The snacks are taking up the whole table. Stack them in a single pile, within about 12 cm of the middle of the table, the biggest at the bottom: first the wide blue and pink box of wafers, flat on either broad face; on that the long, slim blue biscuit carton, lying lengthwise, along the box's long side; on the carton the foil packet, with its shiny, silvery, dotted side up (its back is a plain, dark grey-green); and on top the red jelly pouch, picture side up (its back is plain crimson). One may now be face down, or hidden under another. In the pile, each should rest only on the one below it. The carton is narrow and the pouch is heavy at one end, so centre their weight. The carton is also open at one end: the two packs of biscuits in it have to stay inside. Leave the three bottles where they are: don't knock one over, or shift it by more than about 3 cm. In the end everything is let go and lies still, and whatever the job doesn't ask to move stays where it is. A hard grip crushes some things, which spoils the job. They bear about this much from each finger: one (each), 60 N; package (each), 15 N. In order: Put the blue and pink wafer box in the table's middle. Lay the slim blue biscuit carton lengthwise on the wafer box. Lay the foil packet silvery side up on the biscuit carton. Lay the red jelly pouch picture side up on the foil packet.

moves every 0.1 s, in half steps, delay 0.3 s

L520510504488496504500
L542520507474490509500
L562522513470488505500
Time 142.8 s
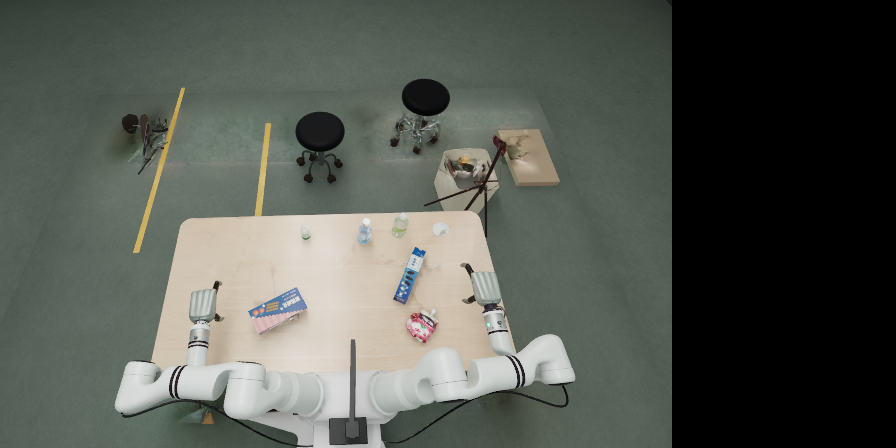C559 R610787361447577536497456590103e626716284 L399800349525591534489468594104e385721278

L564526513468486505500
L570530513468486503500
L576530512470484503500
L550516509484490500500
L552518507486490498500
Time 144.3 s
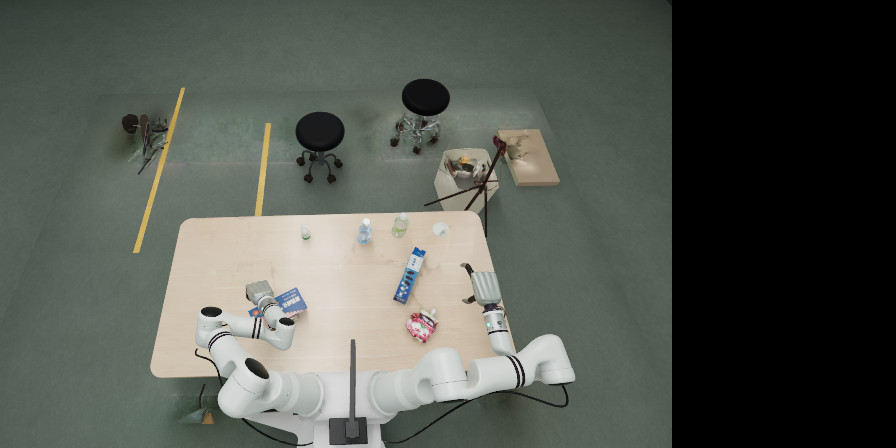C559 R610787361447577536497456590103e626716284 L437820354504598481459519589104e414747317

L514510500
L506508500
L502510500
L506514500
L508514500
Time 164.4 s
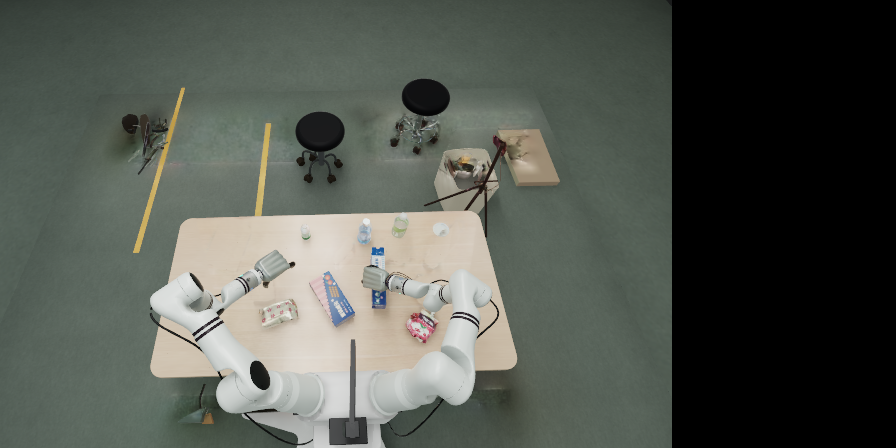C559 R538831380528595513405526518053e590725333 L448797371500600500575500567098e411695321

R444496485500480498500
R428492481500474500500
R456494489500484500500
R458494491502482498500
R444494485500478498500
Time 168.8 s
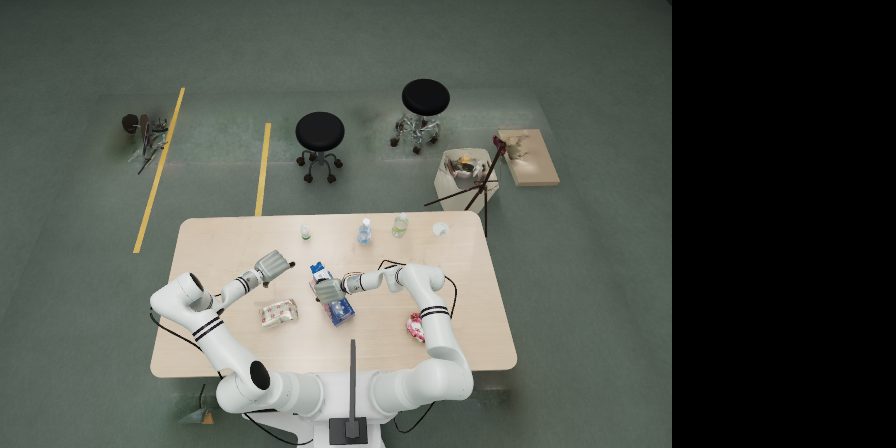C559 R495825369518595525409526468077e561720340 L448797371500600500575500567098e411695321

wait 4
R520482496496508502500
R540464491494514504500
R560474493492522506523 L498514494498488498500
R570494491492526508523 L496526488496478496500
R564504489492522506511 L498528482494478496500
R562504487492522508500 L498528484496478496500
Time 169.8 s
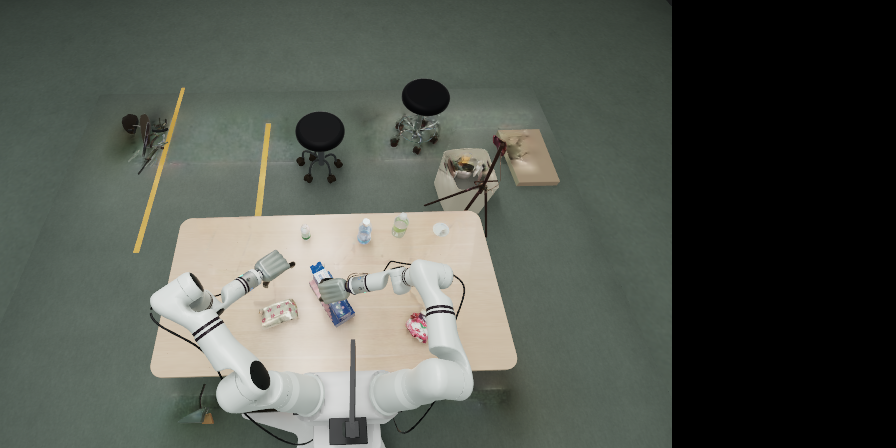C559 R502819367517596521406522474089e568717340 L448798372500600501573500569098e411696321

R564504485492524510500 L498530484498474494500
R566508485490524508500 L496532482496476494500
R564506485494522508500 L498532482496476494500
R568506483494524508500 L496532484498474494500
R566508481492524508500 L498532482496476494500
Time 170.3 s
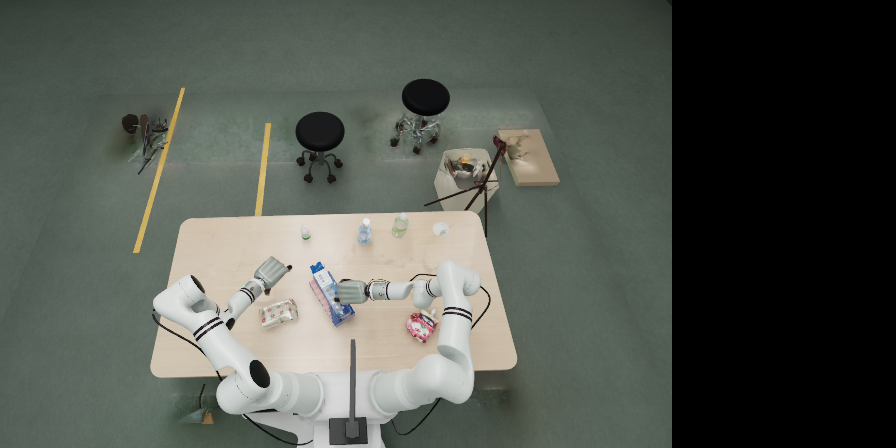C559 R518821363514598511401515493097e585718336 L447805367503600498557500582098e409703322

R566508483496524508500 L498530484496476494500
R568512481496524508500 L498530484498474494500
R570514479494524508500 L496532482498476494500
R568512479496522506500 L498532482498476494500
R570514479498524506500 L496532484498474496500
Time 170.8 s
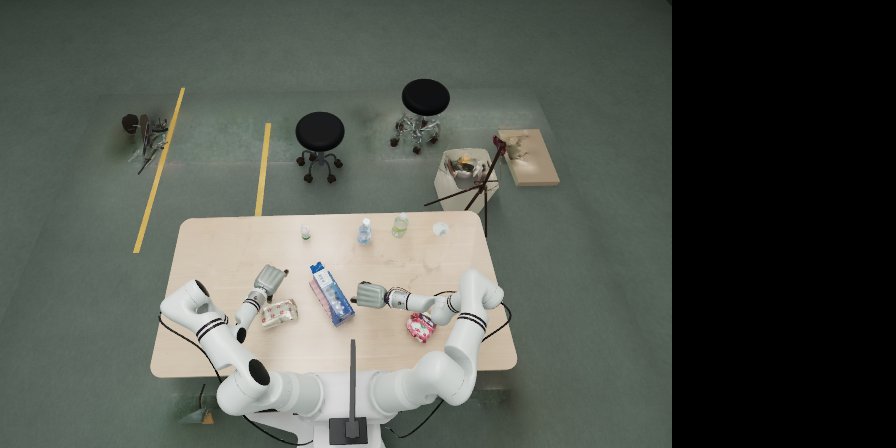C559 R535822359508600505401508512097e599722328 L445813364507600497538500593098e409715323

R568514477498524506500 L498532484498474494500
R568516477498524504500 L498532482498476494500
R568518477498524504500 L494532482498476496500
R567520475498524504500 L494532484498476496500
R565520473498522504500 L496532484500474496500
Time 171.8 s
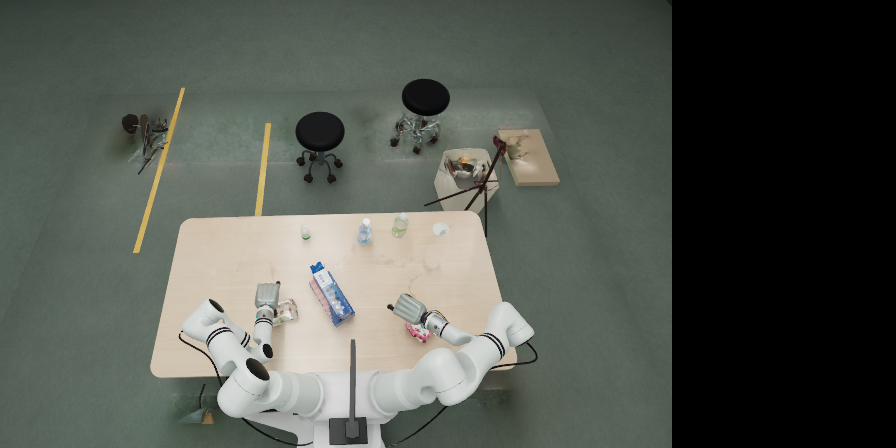C559 R569830348502600501414501551097e616731307 L443829356516599501495500600098e412741318

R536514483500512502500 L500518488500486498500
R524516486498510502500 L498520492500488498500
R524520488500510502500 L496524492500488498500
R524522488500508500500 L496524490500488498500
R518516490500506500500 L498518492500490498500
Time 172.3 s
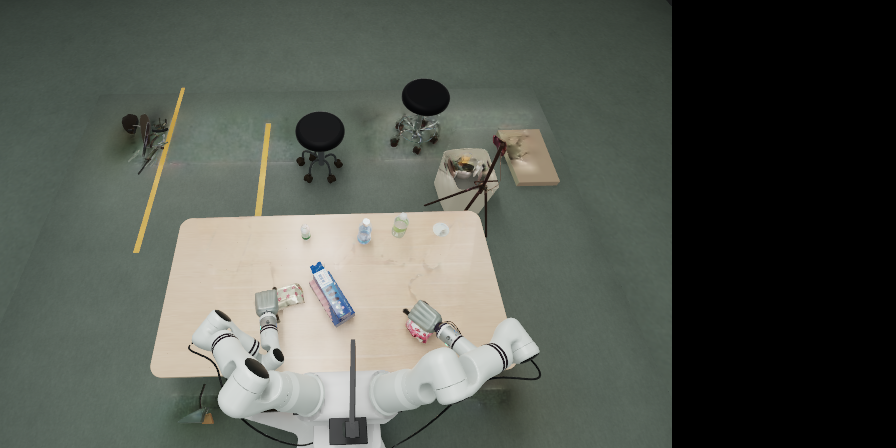C559 R581835343500600501422500563097e618736299 L442835354519598504479500598098e415751314

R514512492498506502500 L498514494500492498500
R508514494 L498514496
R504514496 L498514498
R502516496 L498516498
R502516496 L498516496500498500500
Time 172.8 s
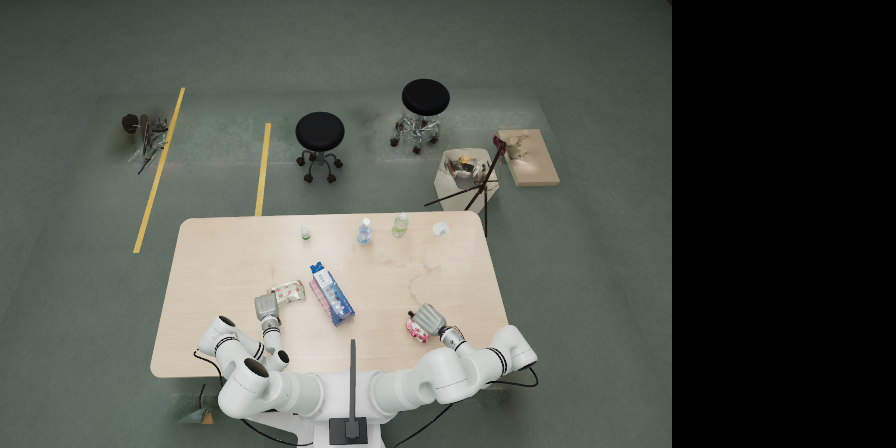C559 R585838342500600500426500567097e618739296 L442839352520598506472500596099e417755312

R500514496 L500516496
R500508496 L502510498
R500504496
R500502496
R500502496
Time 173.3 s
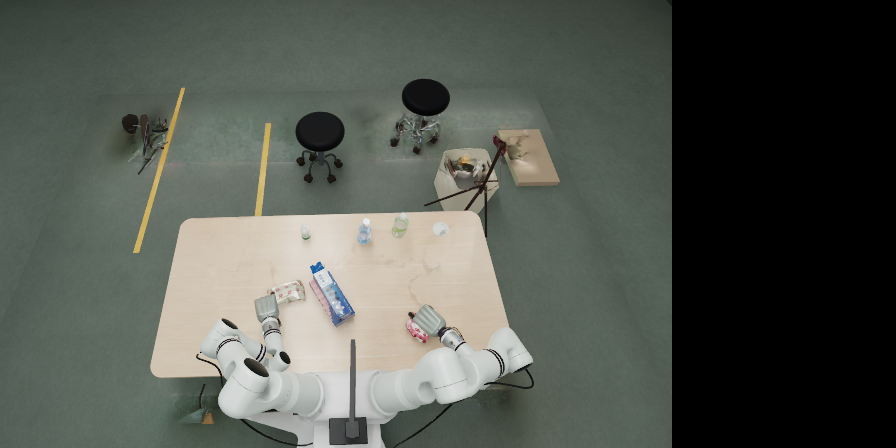C559 R586842342500600500426500567097e617742295 L442843352520598506471500596099e418757311

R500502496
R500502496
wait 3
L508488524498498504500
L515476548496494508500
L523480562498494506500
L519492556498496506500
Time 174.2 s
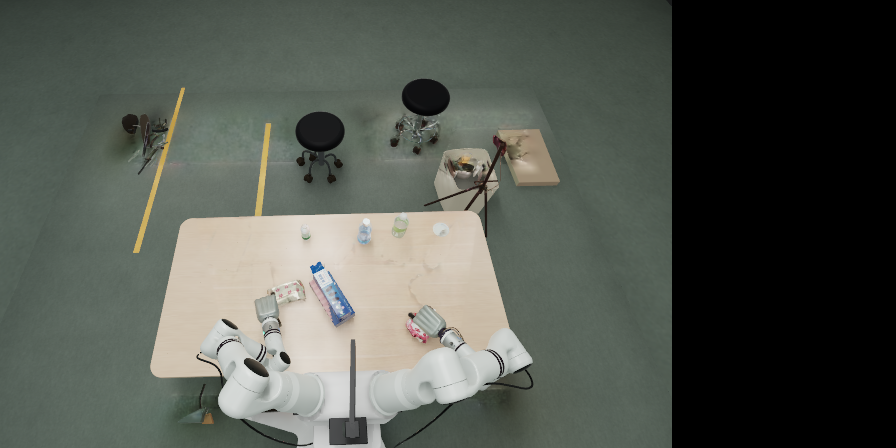C559 R586842341500600500426500567097e616743295 L442842353519598506470500596099e419757311

L517500546498496506500
L515500536498496504500
L510500522
L508502518500500502500
L506506516500500504500
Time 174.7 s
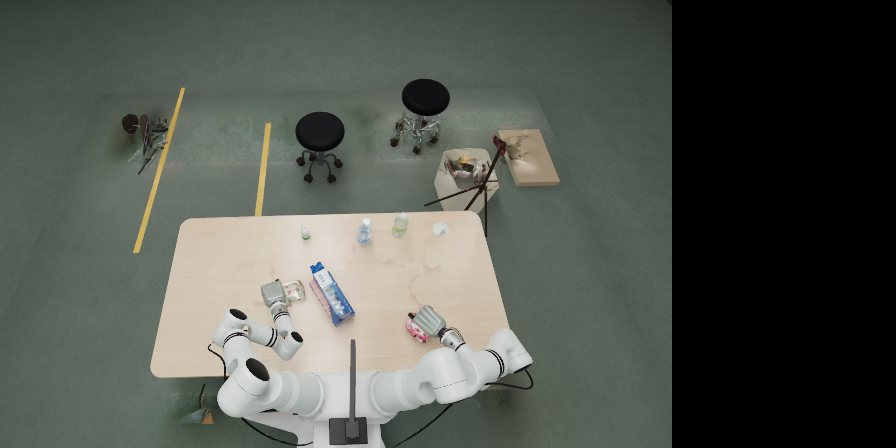C559 R586842341500600500426500567097e616743295 L446840366512599504466501594099e426755318

L508506516498498504500
L506506514
L506504514
L504504512
L506504512500500502500
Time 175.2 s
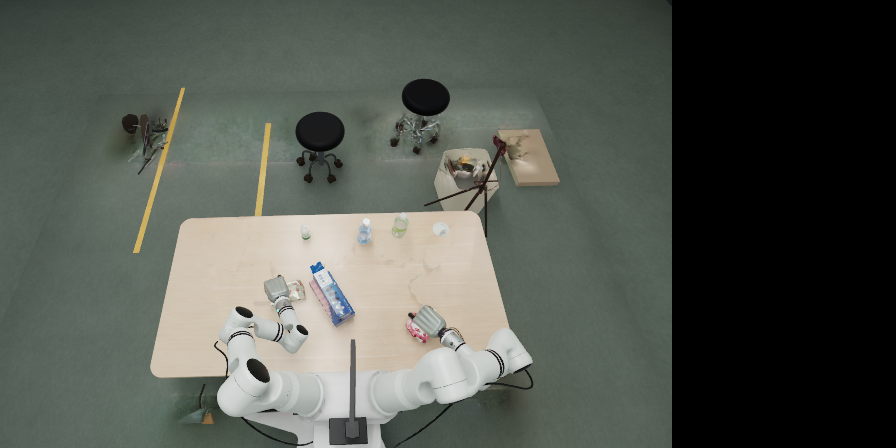C559 R586842341500600500426500567097e616743295 L447841370510599503465500594099e429756319

L504504508
L504502502
hold
hold
hold
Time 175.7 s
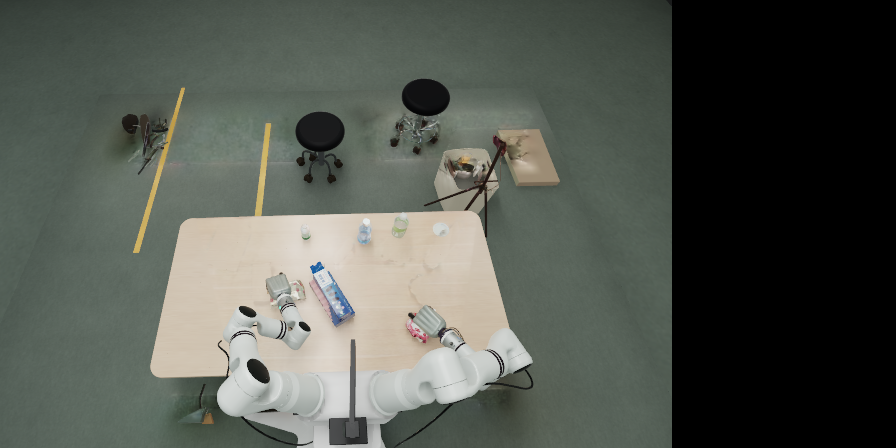C559 R586842341500600500426500567097e616743295 L448842372509600503465500594099e432756320

L500504504498498502500
L498510506
L500508504
L502510500
L500512500
L502512500
L500512500
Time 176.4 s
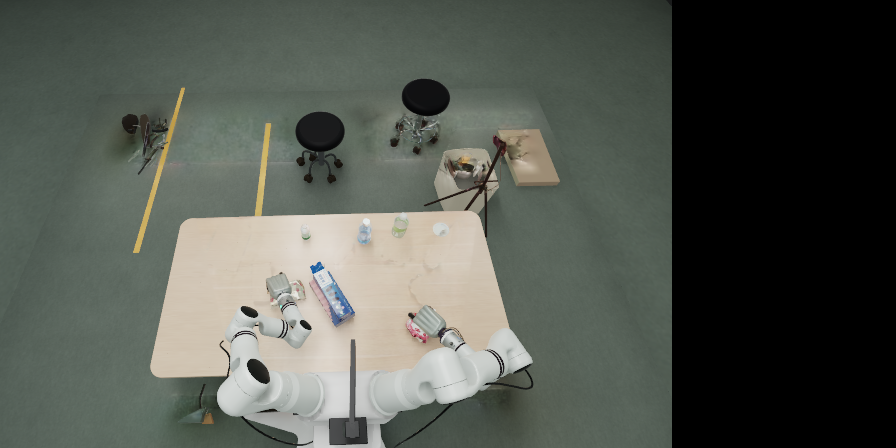C559 R586842341500600500426500567097e616743295 L448844373508600503464500593099e433757319

L500514498
L500512498
L500512500
L500512500
L500510498
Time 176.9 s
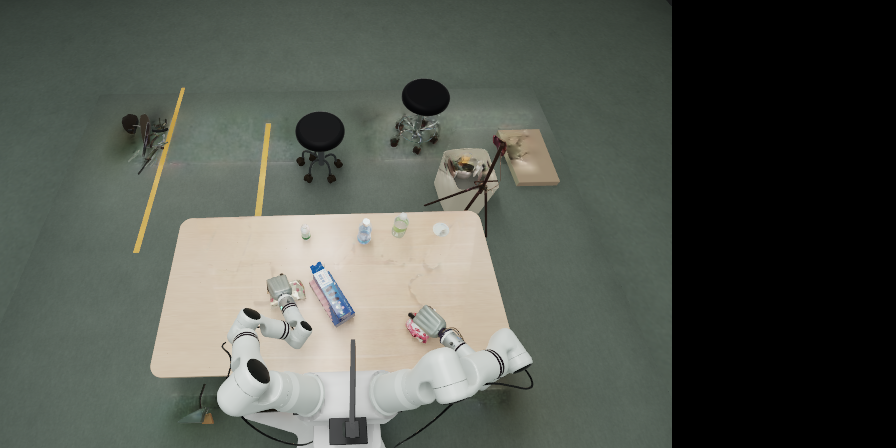C559 R586842341500600500426500567097e616743295 L448847373508600502464501593099e434759319

L500512500
L500514500e514502502
L500512498e512500504
L502510500
L502512500
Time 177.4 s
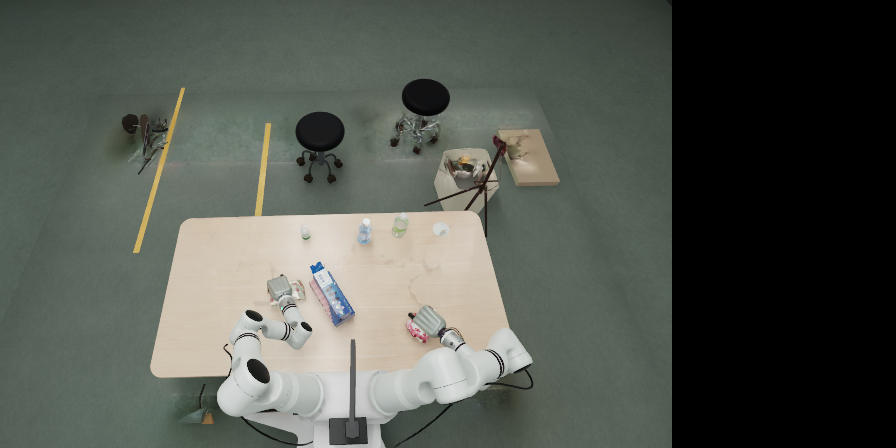C559 R586842341500600500426500567098e616743295 L448850373508600503464500593099e436760318

L502512500
L500506500
hold
hold
hold
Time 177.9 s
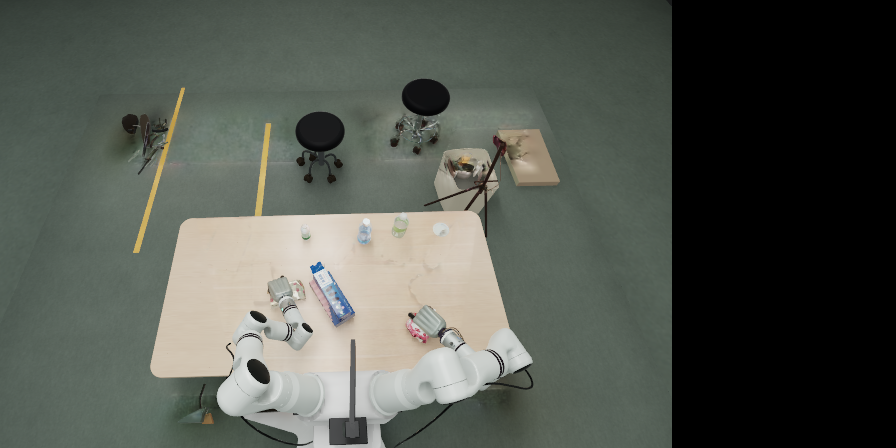C559 R586842341500600500426500567098e616743295 L448852373508600502464501593099e438761317

L500500500500500500495
L500500500500498500495
L500500500500498500492
L500500500500500500492
L500500500500500500492
L500500500500500500492
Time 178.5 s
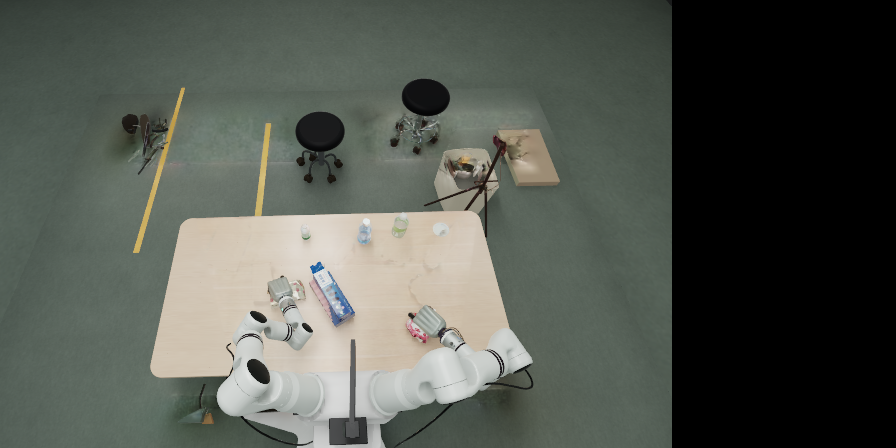C559 R586842341500600500426500567098e616743295 L448852373508600503464501593097e438761317

L500500500500500500492
L500500500500500500492
L500500500500500500492
L500500500500500500492
L500500500500500500492
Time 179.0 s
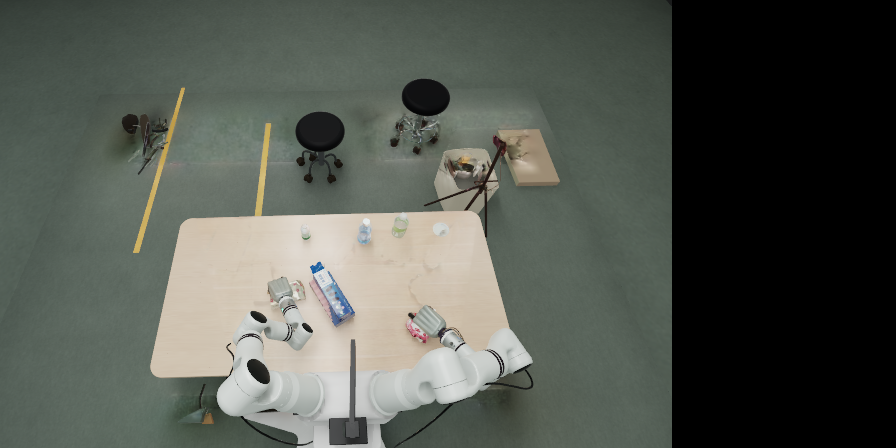C559 R586842341500600500426500567098e616743295 L448852373508600503464501593079e438761317

L500500500500500500493
L500500500500500500495
L500500500500500500495
L500484500500500500506
L500468500
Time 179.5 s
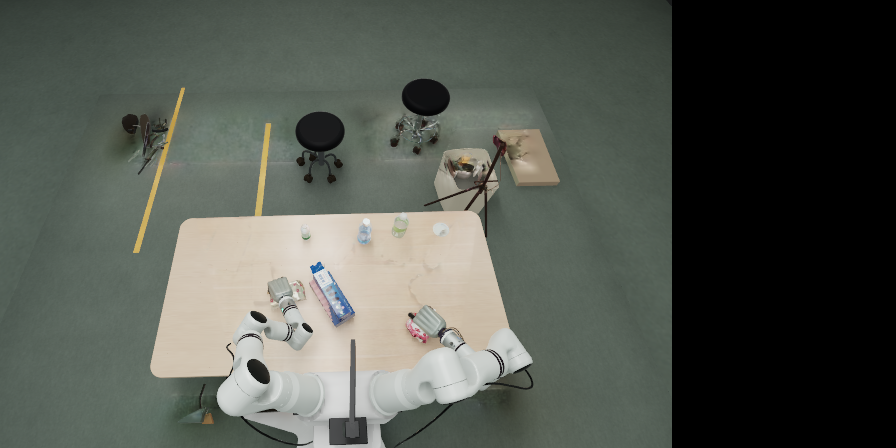C559 R586842341500600500426500567098e616743295 L448852373508600503464500593073e438760318

L496440506
L494420506
L494446508
L494480506
hold
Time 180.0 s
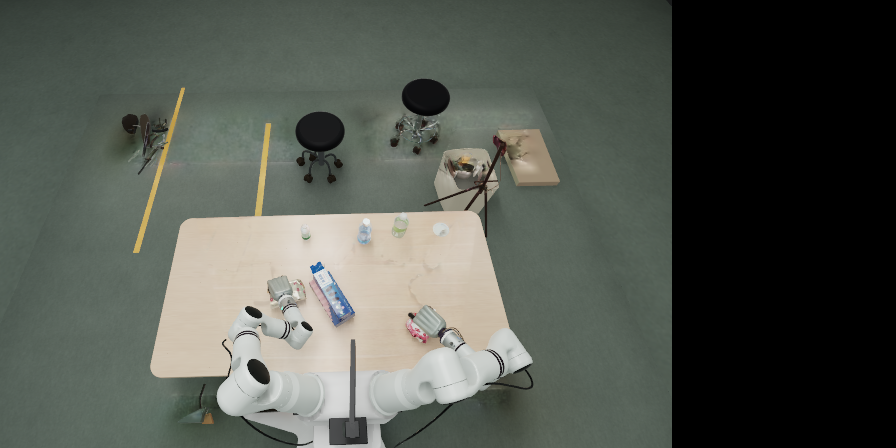C559 R586842341500600500426500567098e616743295 L449842372508600502464502593073e435757320

hold
L496498502
L498498502
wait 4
L516466498502514500500
L530434497502528500500
L536416501502534500500
L536414499502534500500
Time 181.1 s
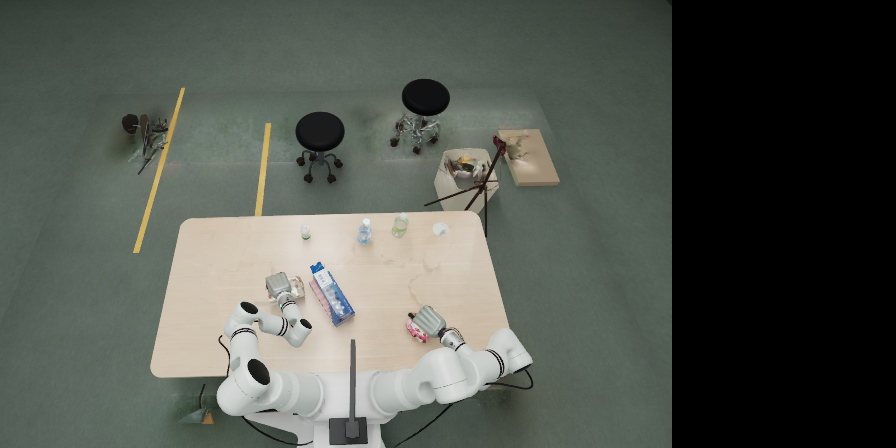C559 R586842341500600500426500567098e616743295 L449839372508600502465501594073e432752323

L540418497504536500500
L540422497504536500500
L540432497502536500500
L540438499502538500500
L540450495500538500500
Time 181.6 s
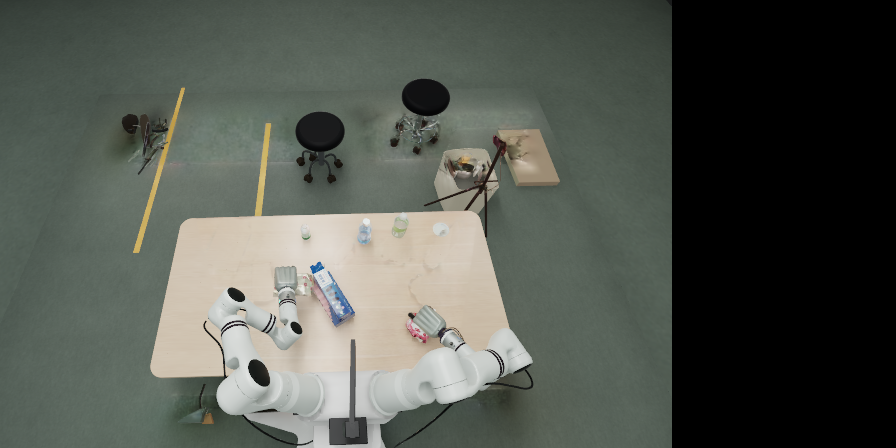C559 R586842341500600500426500567098e616743295 L460817371509600501498499600073e424736328

L540456495500536500500
L542470495500536500500
L542478495500538500500
L542492493500536502500
L540500495500536502500
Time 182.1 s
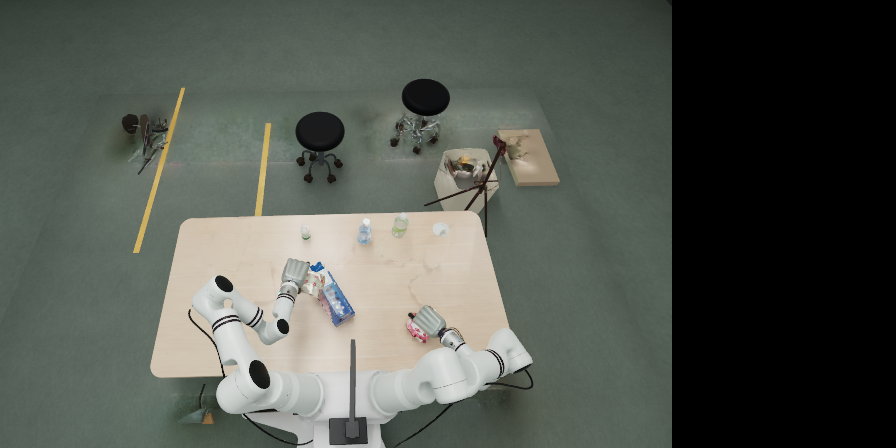C559 R586842341500600500426500567098e616743295 L471805370509600499531498595073e420721330

L542512493498538500500
L540520495498536500500
L540530493498536502500
L540538491498536502500
L522528492498522502500
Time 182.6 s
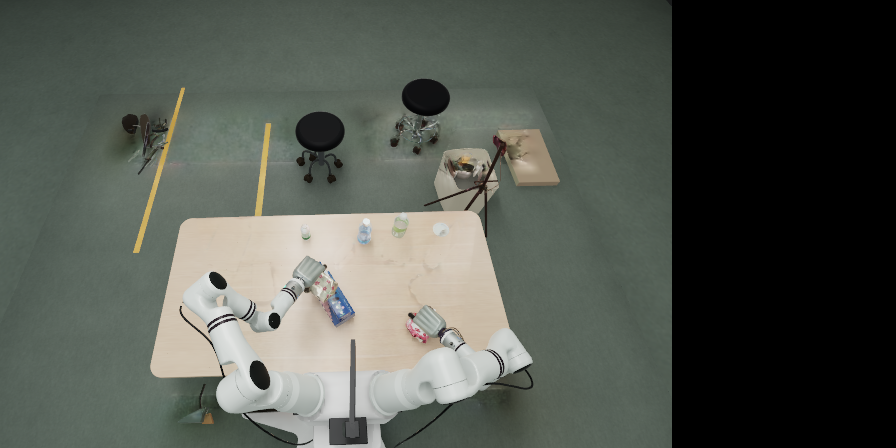C559 R586842341500600500426500567098e616743295 L482805369508600496560498580073e418715330

L516526492498518502500
L522528494498520500500
L524530492498520502500
L516522494498512502500
L512518494498510500500
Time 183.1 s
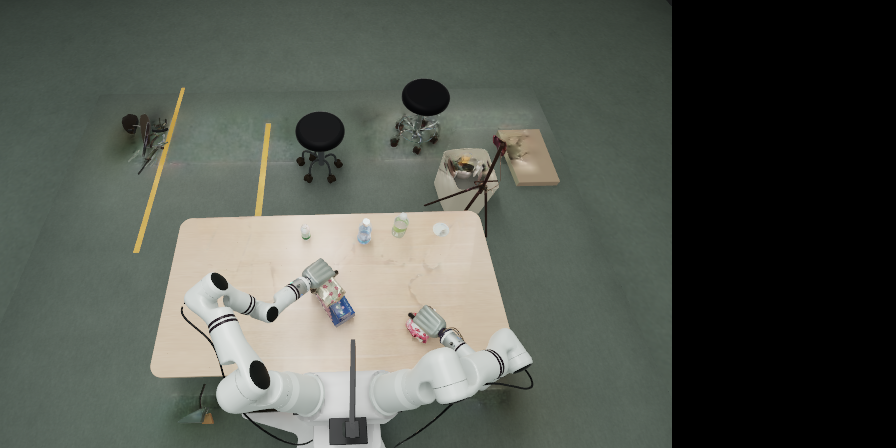C559 R586842341500600500426500567098e616743295 L489812369506600494577499564073e419717330

L514516494500510500500
L510516494500510502500
L510514494498508500500
L508512496498508500500
L508514496498508500500
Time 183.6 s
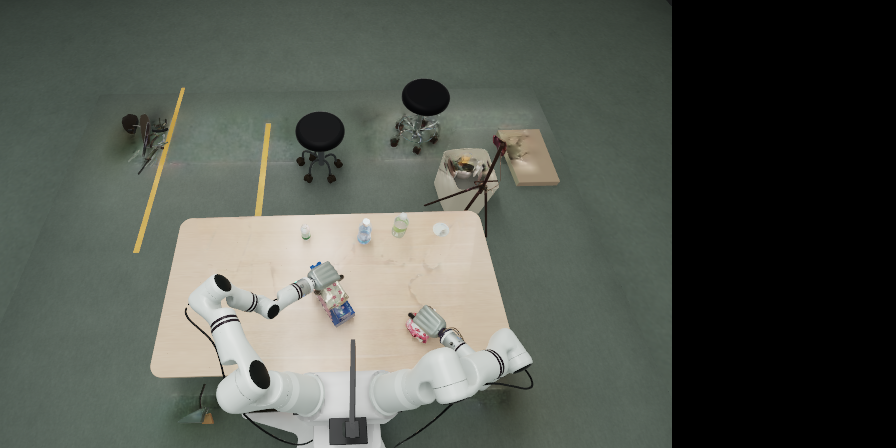C559 R586842341500600500426500567098e616743295 L493816368505600493583500556073e420721330

L508514496500508500500
L506510496
L502504494
L500502496
L500502496
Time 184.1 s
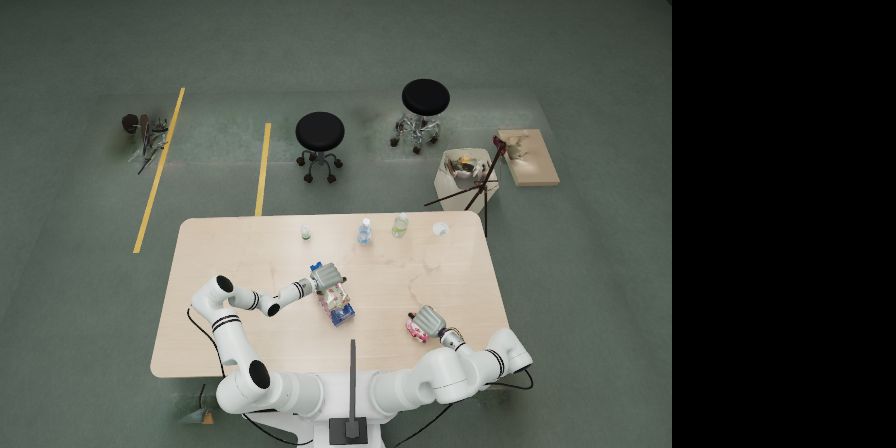C559 R586842341500600500426500567098e616743295 L495819368504600493586500551073e420723330

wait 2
L500524504498498500500
L500544510
L502546504500498502500
L502538498
L502520496498500500536
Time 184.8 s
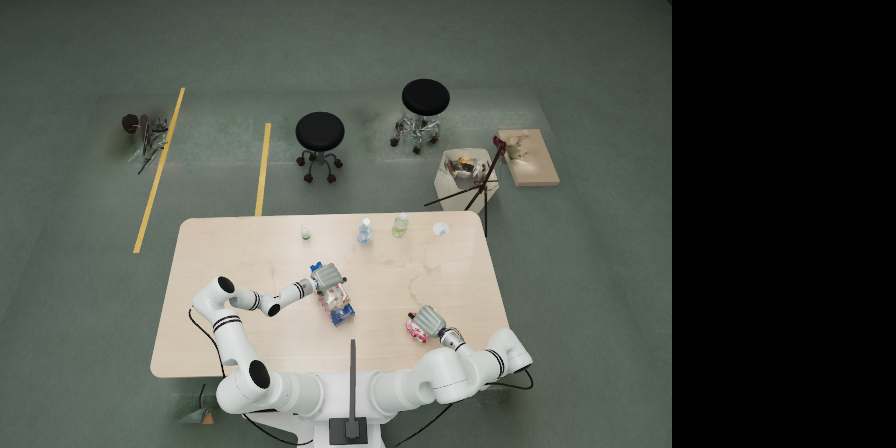C559 R586842341500600500426500567098e616743295 L495823369505600492585500552073e421726330

L500506498500500500536
L500502500500500500516
hold
hold
hold
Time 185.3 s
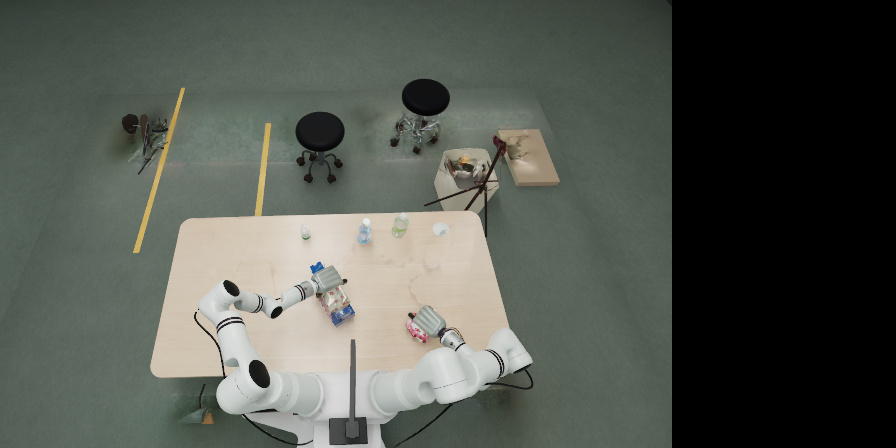C559 R586842341500600500426500567098e616743295 L495827369504600492585501552096e423730330

hold
L500490498
L500476498
L498450504
L500430506
L500452508
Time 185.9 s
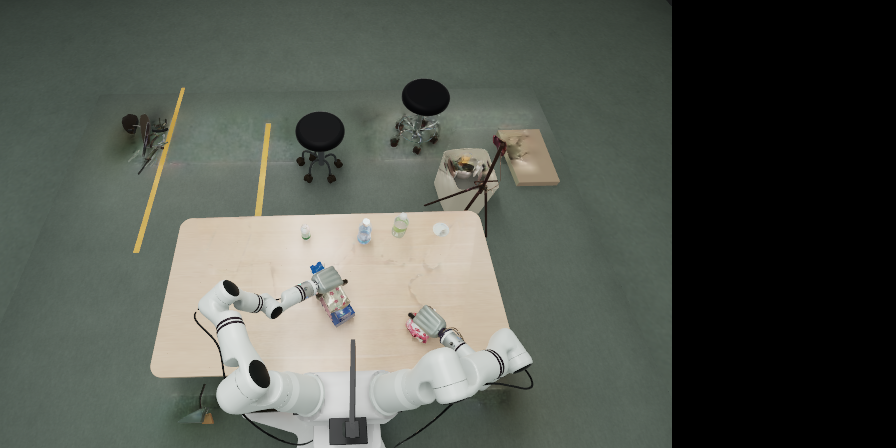C559 R586842341500600500426500567098e616743295 L495826368504600492585501552096e422728330

L498482506
hold
hold
hold
R500506500 L484476502
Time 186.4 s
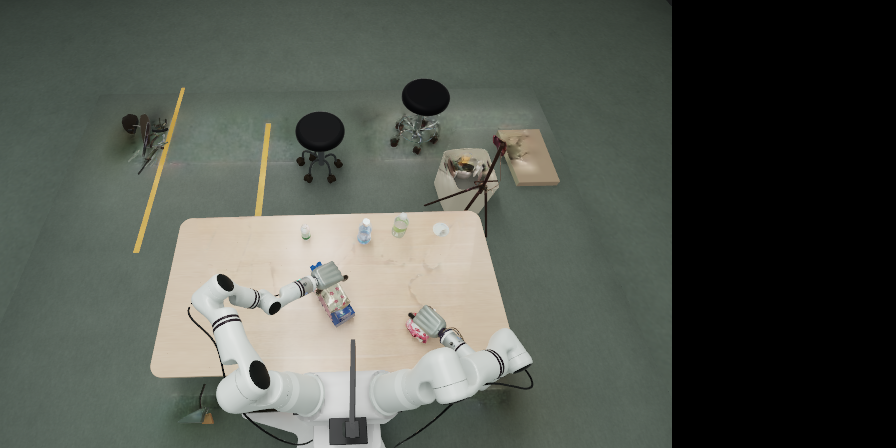C559 R586842341500600500426500567098e616743295 L495817369504600492585501552096e420720330

R500512500 L470452503502496500500
R498514498 L452446509504494502500
R498514498 L442452507504492502500
R500514498 L438458507504492502500
R500514498 L438460505504494502500
R500514498 L436458507504494502500
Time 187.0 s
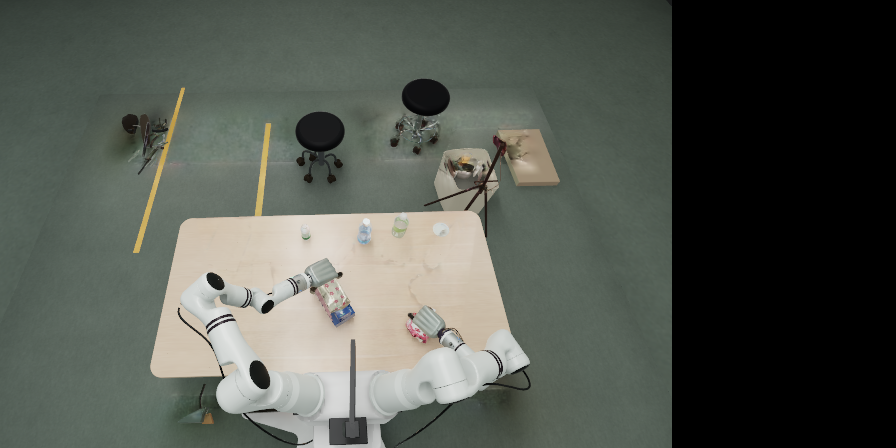C559 R586845341500600500426500567098e615745295 L487808369504600493583501555096e415712327

R500514498 L436458507504492502500
R500510498 L458474507504496502500
R498508498 L458472505504496502500
R500510500 L448464505502494502500
R500512500 L436458507504492504500
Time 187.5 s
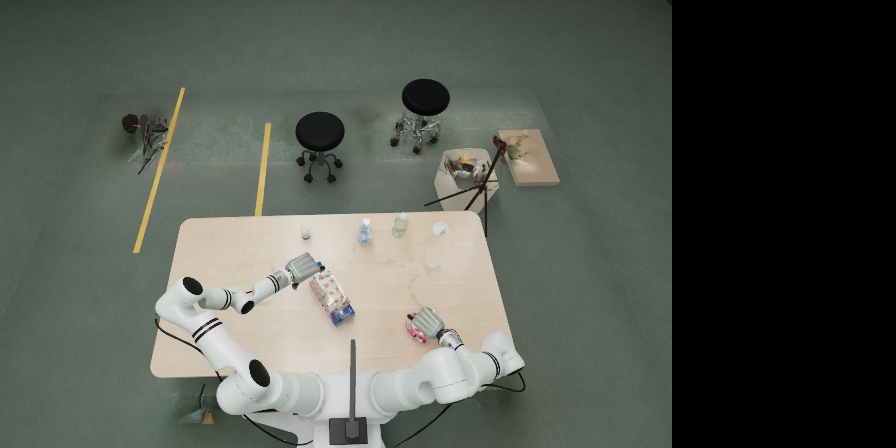C559 R586848341500600500426500567098e613748294 L474799370503600495580500559096e408702321

R500508498 L456474505504496504500
R498508498 L458472503502496502500
R500508498 L448464505504496502500
R500508498 L438460509506494504500
R500510498 L442462507504494504500
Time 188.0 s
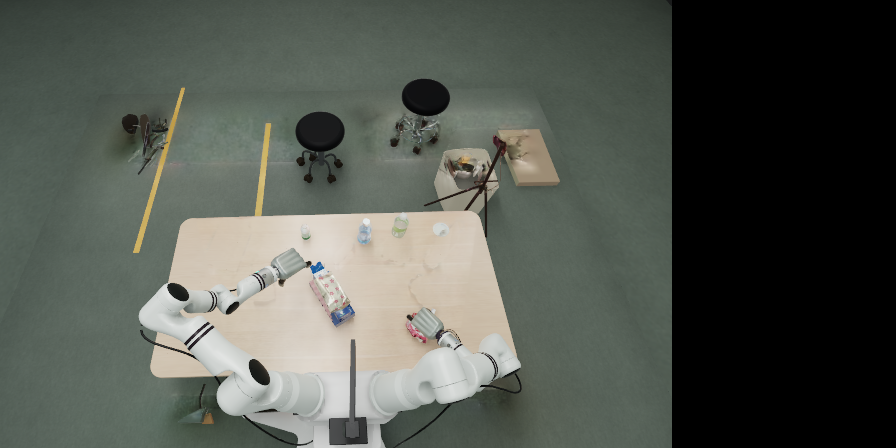C559 R586850341500600500426500567098e612751293 L462791370502600496578500563096e404693313

R500512498 L444462505504494504500
R500508498 L464476505
R500504498500500500460 L486492504
R500500498500500500460
R500500498500500500481
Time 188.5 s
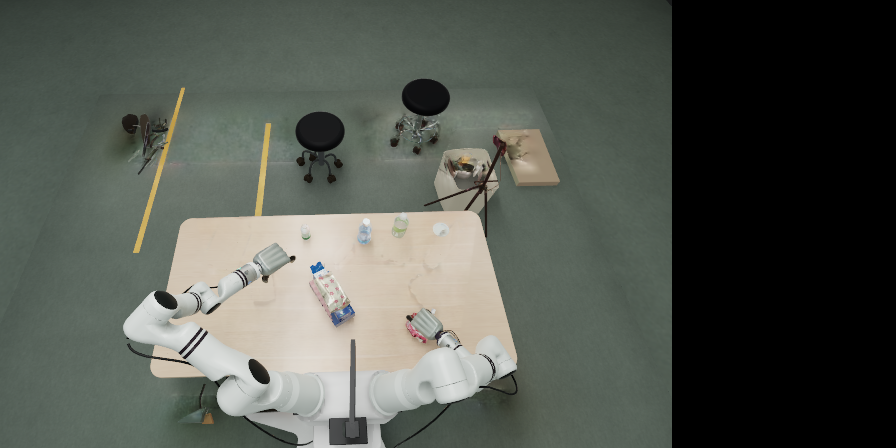C559 R586852341500600500426500567098e610753293 L448782371500600499574501567096e403685306

R500500498500500500485
R500500498500500500485
R500500500500500500485
R500484500
R500468500
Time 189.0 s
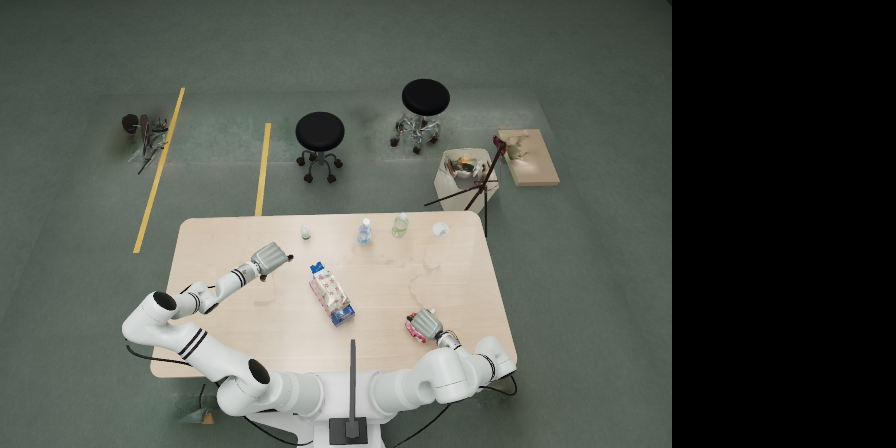C559 R586852341500600500426500567081e611752293 L448782371500600500574500567097e403685306

R502462506
R502466506
R500472506
R500478506
R502482506
R500484504
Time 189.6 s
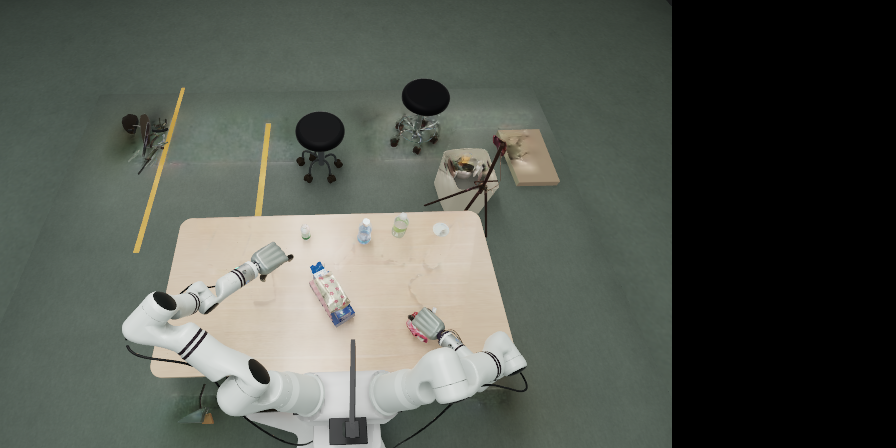C559 R585845340500600499426500567081e615746294 L448782371500600500574500567097e403685306

R500484506
R500484506
R500482506
R498488504
R500494506
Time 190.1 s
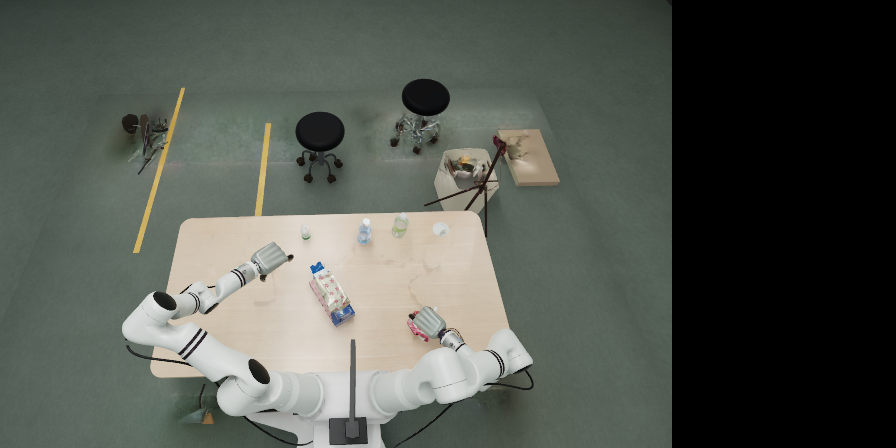C559 R586841340500600499426500567081e617742295 L448782371500600500574500567097e403685306

R500498506
R500498506
R500498504
R498498504
R498498504
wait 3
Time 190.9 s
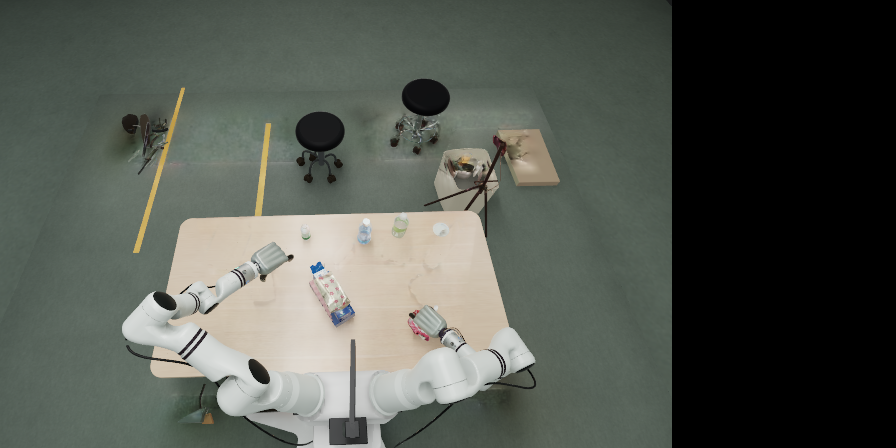C559 R586840341500600500426500567081e617740296 L448782371500600500574500567097e403685306

hold
R466478511500492498490
R434458519500482498490
R428456523498480500490
R440464519498482498490
R444466519498482498490
R442468519498482498490
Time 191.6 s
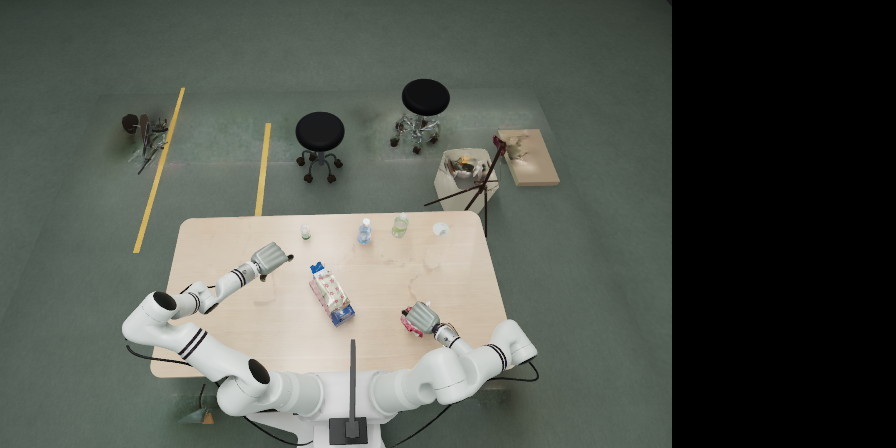C559 R575834344501600500420501560081e617735301 L448782371500600500574500567097e403685306

R442468519500482498490
R440468517500484498490
R440470519500484498490
R438472519498482498490
R440472519498482498490
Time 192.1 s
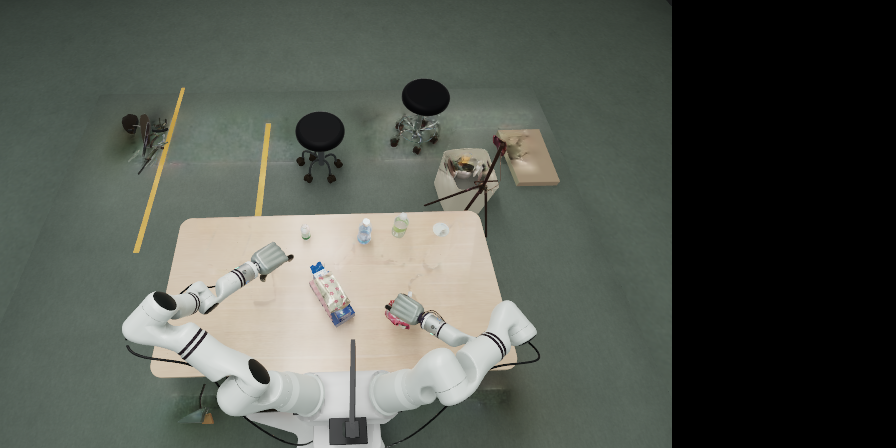C559 R561826348502600499412502548081e615727310 L448782371500600500574500567097e403685306

R438474519500482498490
R436476519500482498490
R436478519500482498490
R436480521500480498490
R434482519500480498490
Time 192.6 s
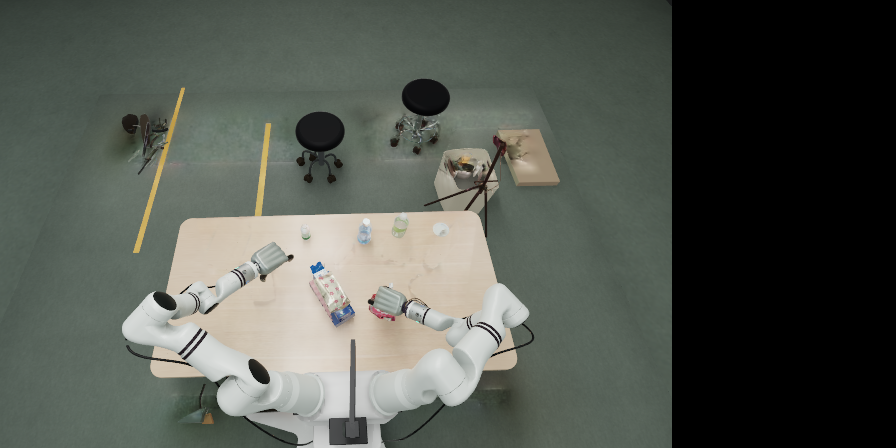C559 R543818354503600499405504532081e608720321 L448782371500600500574500567097e403685306

R434482523502480496490
R434486521500482496490
R432488521500482498490
R432490519500480498490
R432492521502480496490
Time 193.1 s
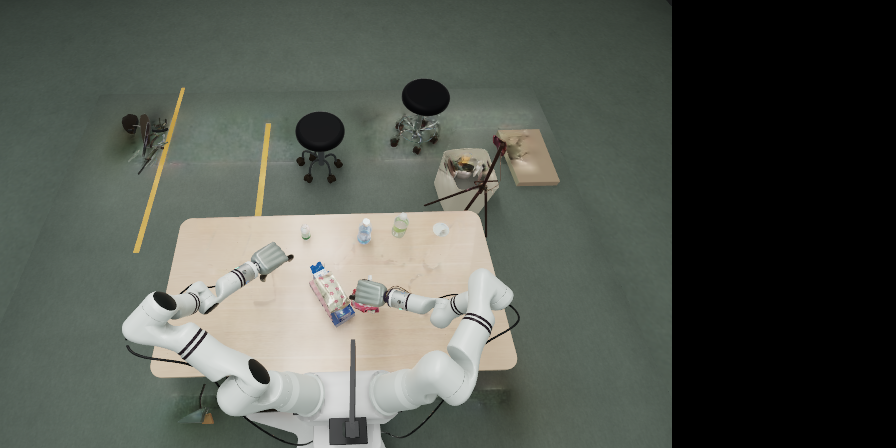C559 R528814358505600499402505517081e599715329 L448782371500600500574500567097e403685306

R432494521502480496490
R434494519502480498490
R444496517502482498490
R454500515502486498490
R462500513502488498490
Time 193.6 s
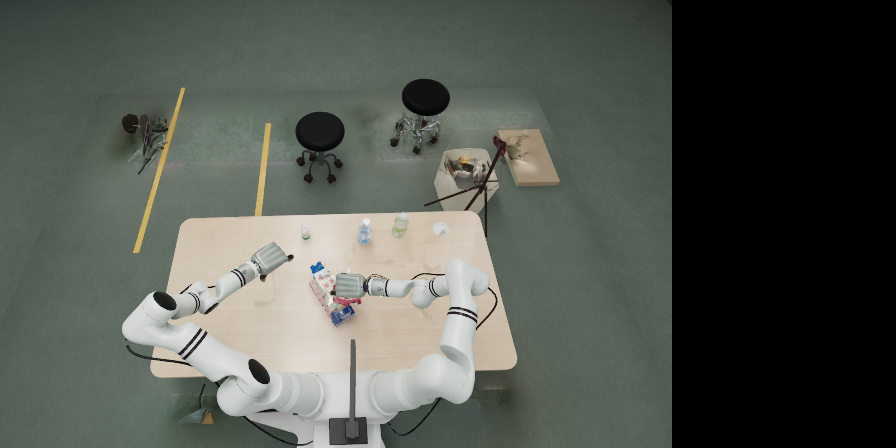C559 R508811364507600499400507499081e584713337 L448782371500600500574500567097e403685306

R470500509502490498490
R484500504502494498490
R488500504500496500490
R488502506500496500490
R486500506502494498490
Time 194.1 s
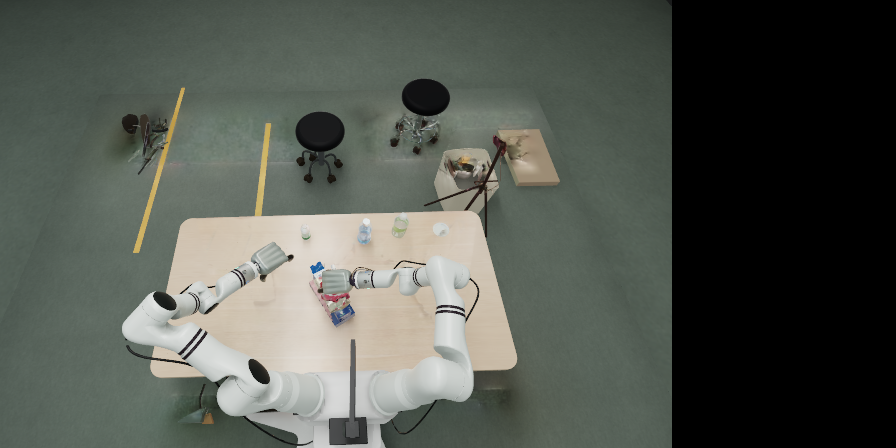C559 R499810367508600500401508490081e573713340 L448782371500600500574500567097e403685306

R486500504
R486500506502496500490
R488502506
R490502504500496500490
R496500502
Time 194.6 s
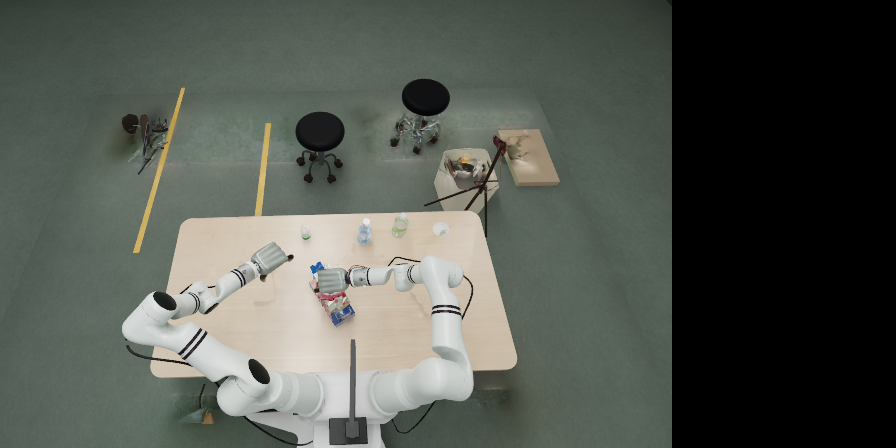C559 R496810368508600501401508487081e570713340 L448782371500600500574500567097e403685306

hold
hold
hold
hold
R500522502
